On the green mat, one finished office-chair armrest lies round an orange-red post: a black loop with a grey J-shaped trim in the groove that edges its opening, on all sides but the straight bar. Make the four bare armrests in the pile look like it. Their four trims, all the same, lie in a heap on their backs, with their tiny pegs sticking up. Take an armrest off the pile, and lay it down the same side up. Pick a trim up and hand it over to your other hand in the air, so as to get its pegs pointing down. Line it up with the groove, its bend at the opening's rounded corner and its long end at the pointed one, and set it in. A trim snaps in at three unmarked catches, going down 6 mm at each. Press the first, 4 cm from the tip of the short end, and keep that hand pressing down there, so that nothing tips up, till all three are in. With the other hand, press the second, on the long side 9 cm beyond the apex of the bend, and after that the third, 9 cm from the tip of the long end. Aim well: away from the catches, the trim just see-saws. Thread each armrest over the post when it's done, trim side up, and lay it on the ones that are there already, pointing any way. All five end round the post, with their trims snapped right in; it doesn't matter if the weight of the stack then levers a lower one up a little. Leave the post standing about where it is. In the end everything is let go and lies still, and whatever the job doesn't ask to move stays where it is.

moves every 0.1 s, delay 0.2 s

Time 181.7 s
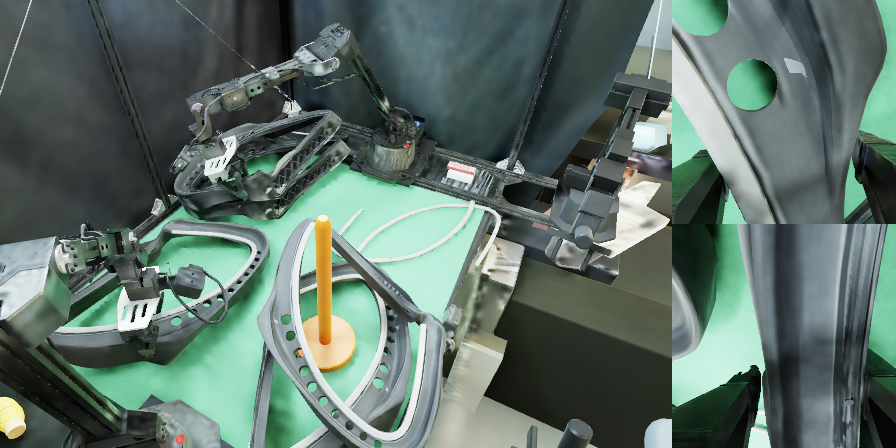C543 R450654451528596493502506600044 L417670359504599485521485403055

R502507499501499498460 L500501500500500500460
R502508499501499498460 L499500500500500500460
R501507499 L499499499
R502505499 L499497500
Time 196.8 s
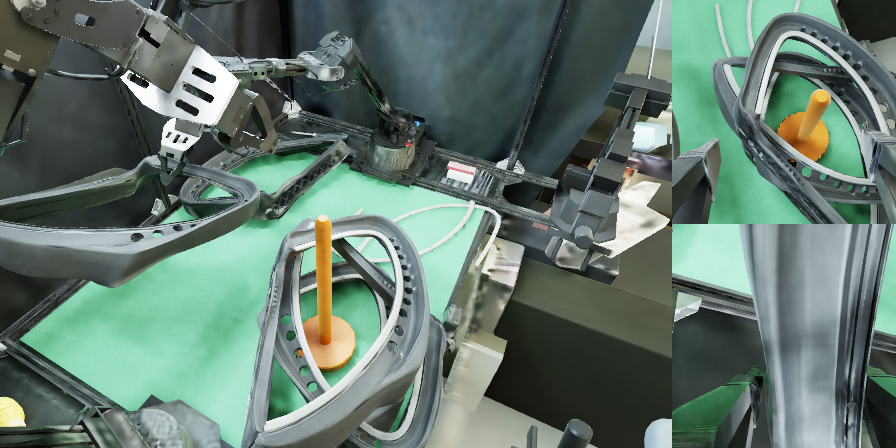C543 R415628428469594488503488401044 L478558356546571553575500434074

R501495500
R501495500
R501497499
hold
hold
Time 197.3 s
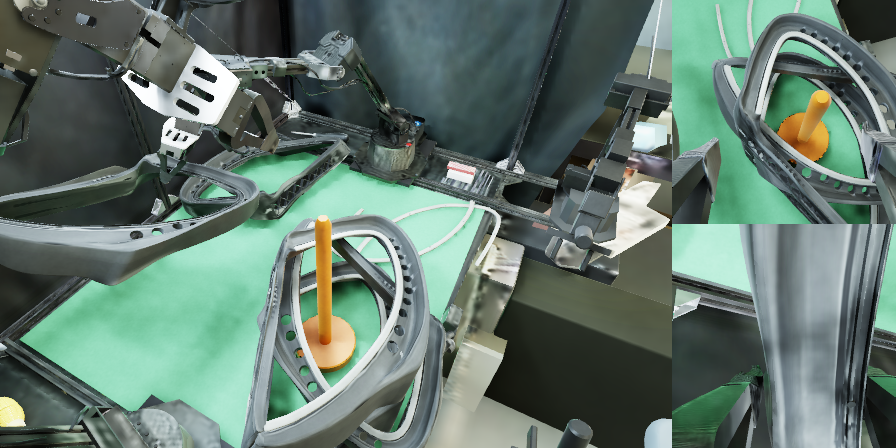C543 R415627428468594487503488401044 L478558356546571553575500434074

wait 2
R500504500501500500490
R501508499502500499490
R502519500504500497490
R503529499506499496490
R504543499509499495490
R505558497512499492490
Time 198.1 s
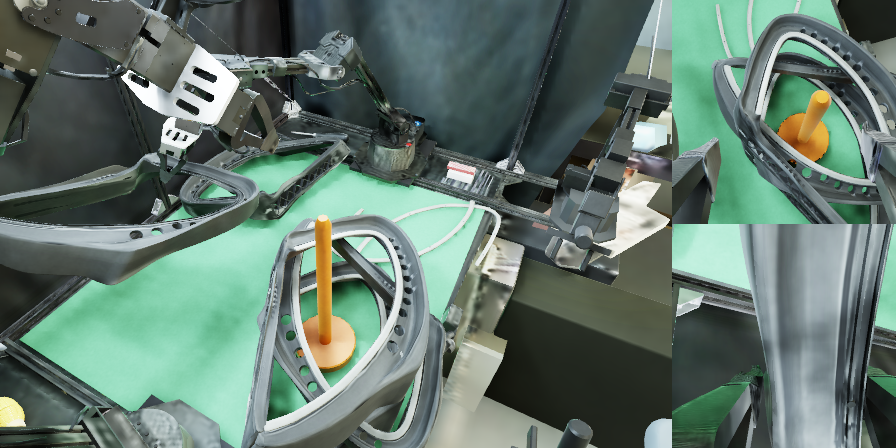C543 R415627429467594489502489401044 L478558356546571553575500434074

R505551496510499493490
R505551498509499493490
R504550498508499494490
R504559499509499494490
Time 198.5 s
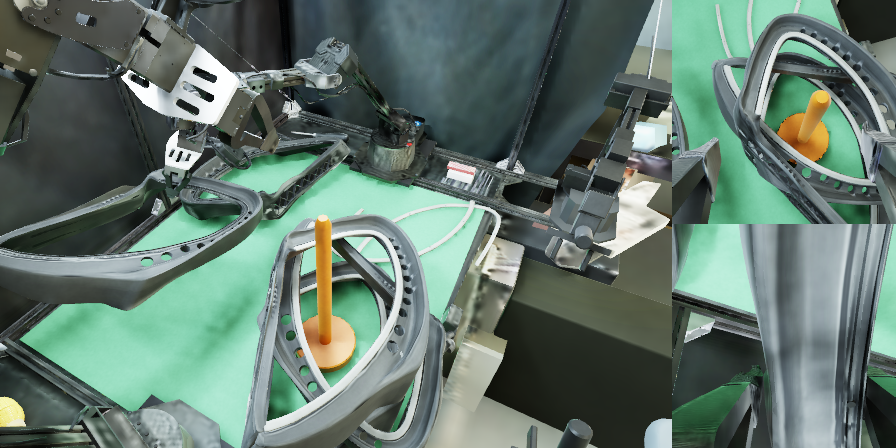C543 R416638429472596497502497400044 L478558356546571553575500434074

R505562500509499494490
R506556499507499495490
R506554499506499495490
R506549500505499496490
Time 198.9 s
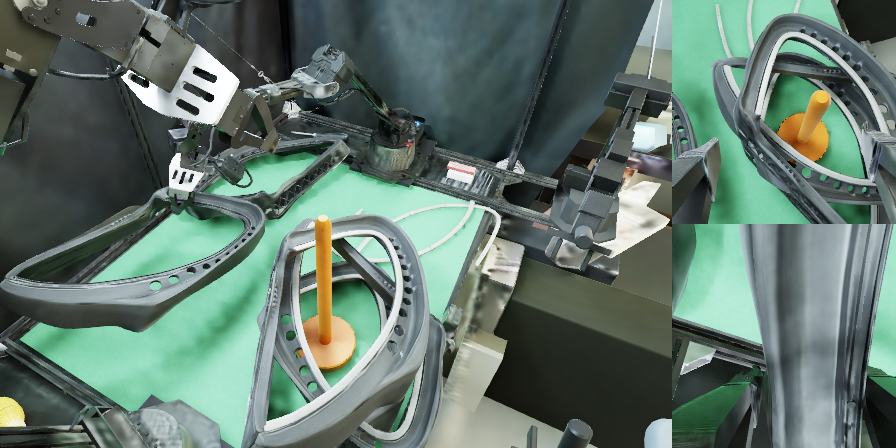C543 R416651428475597503502503400044 L478558356546571553575500434074

R506546500504499496490
R506540502504499497490
R505536502504499497490
R505532502504499497490
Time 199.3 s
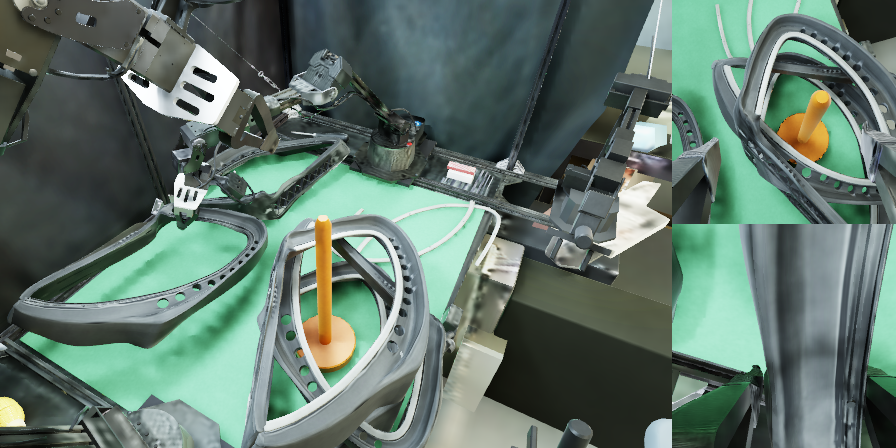C543 R416659428476597504502504400044 L478558356546571553575500434074

R506530502504499496490
R506526502504499496490
R506524501503499497490
R506522501503499497522
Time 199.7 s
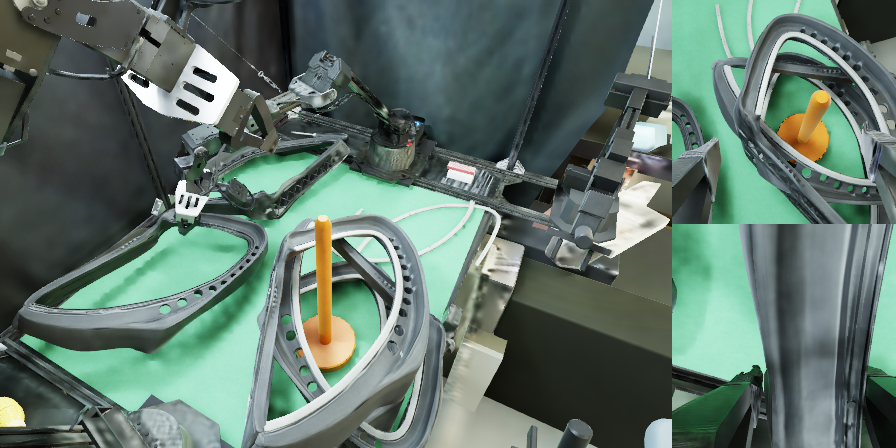C543 R416663428476597504502505400044 L478558356546571553575500434074

R506522502503499497522
R507520502503499496519
R507521503504498496500
R508516502504498497500
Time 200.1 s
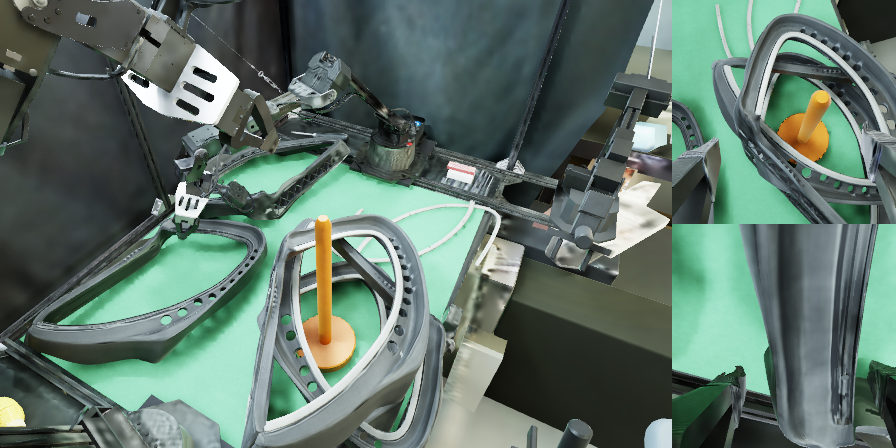C543 R416663427475597503501503400064 L478558356546571553575500434074

R507511502504499497500
R507496501503499498500
R507486501
R510470500
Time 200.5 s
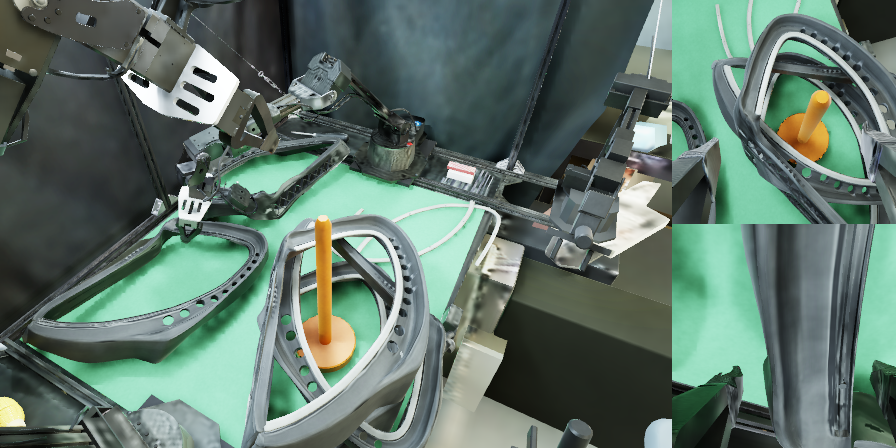C543 R418665428478597506502506400065 L478558356546571553575500434074

R514458498
R524457501499498500500
R532463504499497499500
R539476508499497498500
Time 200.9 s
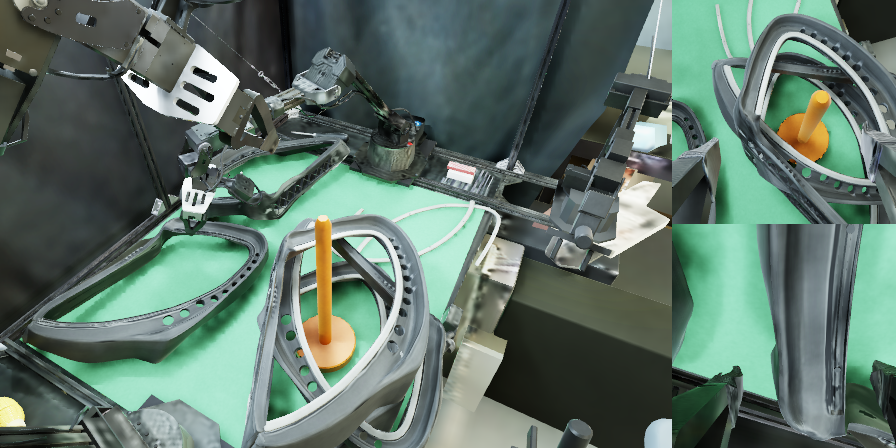C543 R423655428479597507503507400065 L478558356546571553575500434074

R542487509499497498500
R540492509499496498500
R541495509500496498500
R541498511500497498500
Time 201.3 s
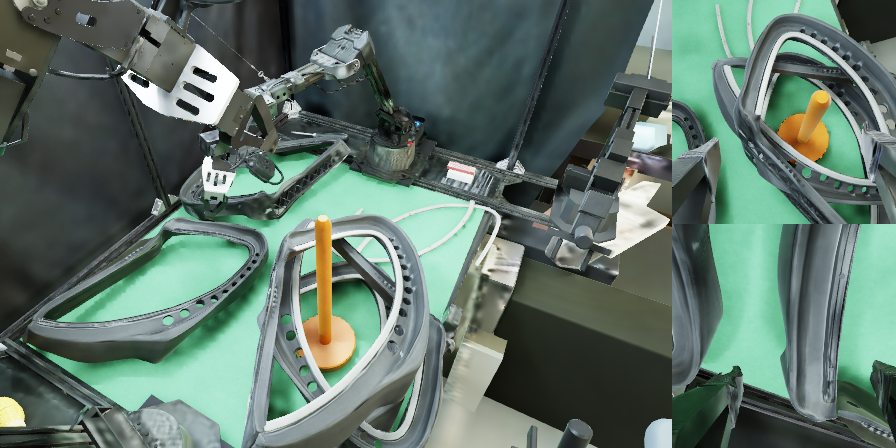C543 R437648430480598504507506400065 L478558356546571553575500434074

R542499511500497497500
R528501507500498498500
R529502508501498498500
R534503509501497498500
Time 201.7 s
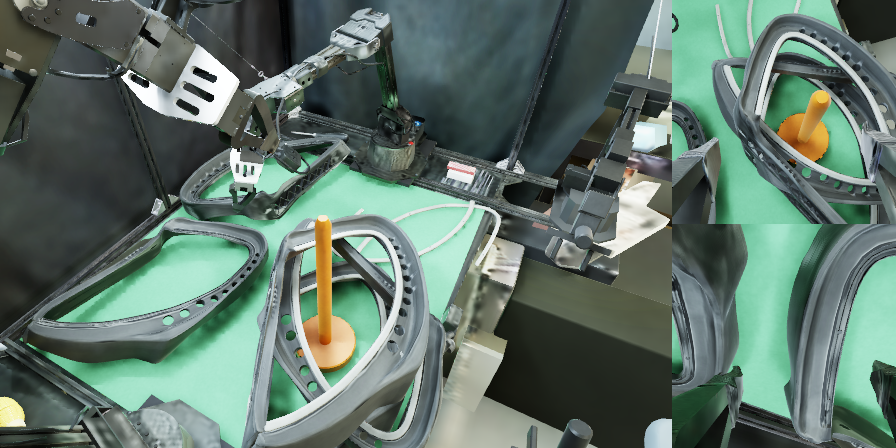C543 R451646434482598503511505401065 L478558356546571553575500434074

R541503511500496497500
R529503507500497498500
R529505507501498497500
R534507507501498497500
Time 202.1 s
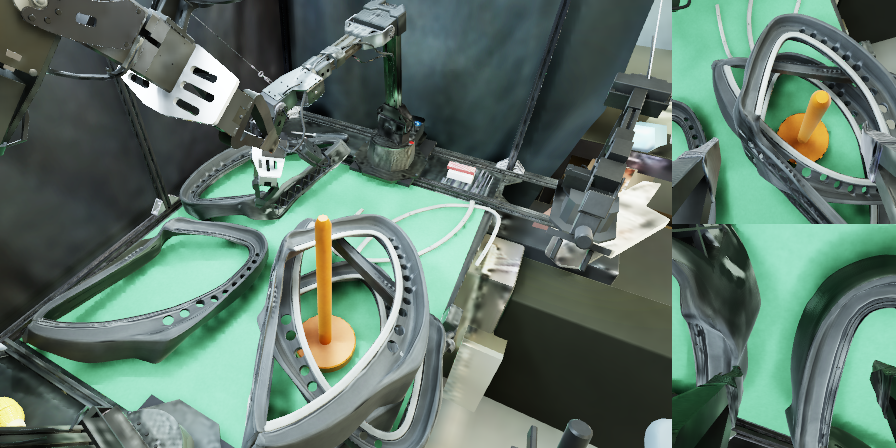C543 R461645436483599502515504401065 L478558356546571553575500434074

R541505507501497497500
R529506505501498497500
R529507504501498497500
R534509504501498497500
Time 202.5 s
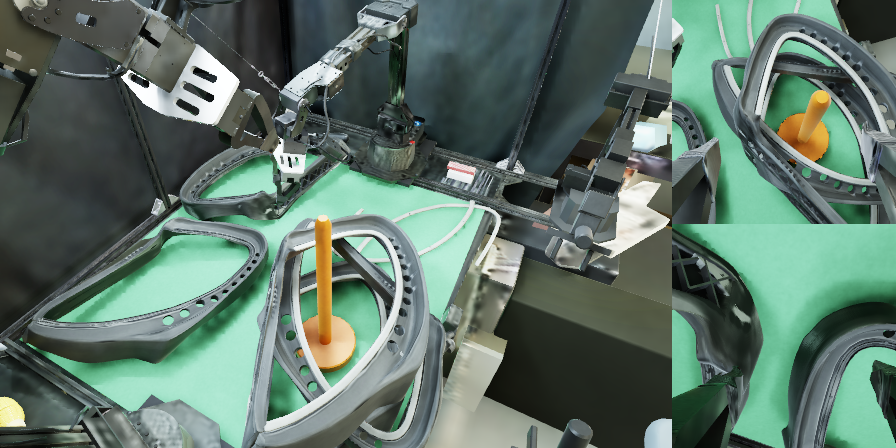C543 R472645437485599501518504402065 L478558356546571553575500434074

R543510502501496497500
R530508501501497497500
R530510501502497497463
R533511502502498497463
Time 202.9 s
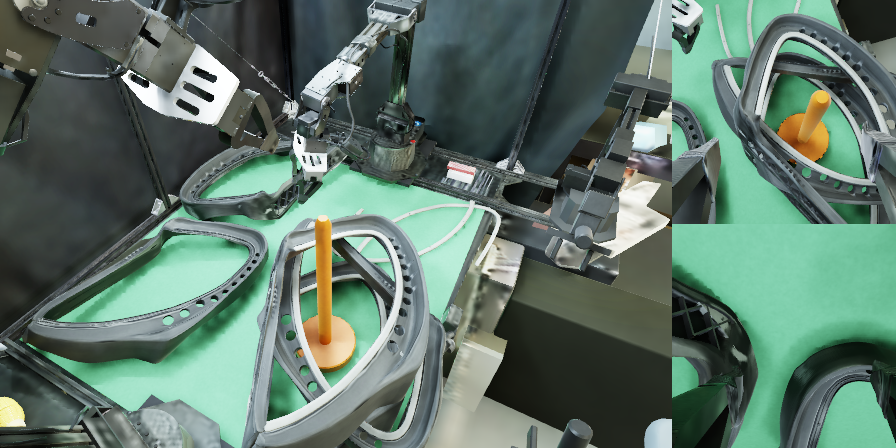C543 R484646438487599500521502402058 L478558356546571553575500434074

R542512501502497497476
R530510500502497497494
R530511500502498497500
R533511500502498497500
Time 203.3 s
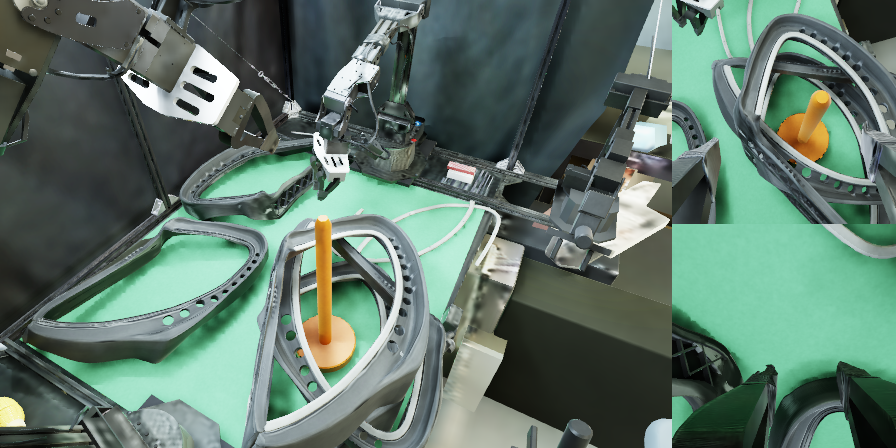C543 R495647437488599499524502403028 L478558356546571553575500434074

R542512499502497497500
R530511499502497498500
R530511500503497497500
R533513499503498497500
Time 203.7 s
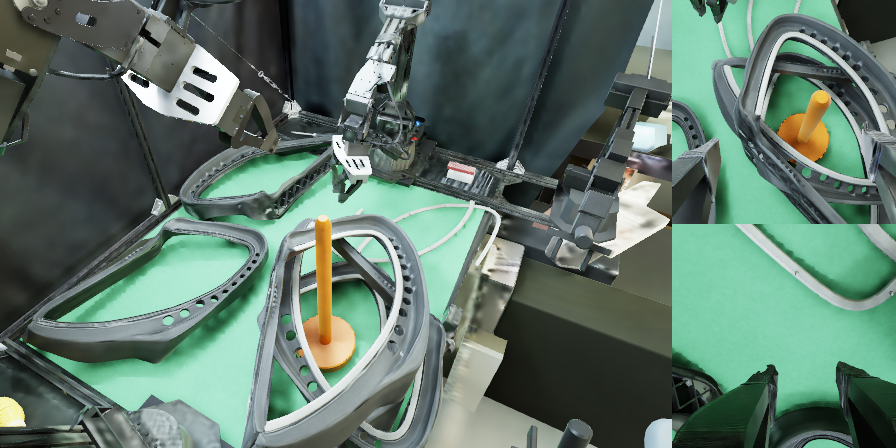C543 R507648436490600498527501404028 L478558356546571553575500434074

R541513497502497497500
R530512499503497498500
R529511496503497497500
R531512493503498497500
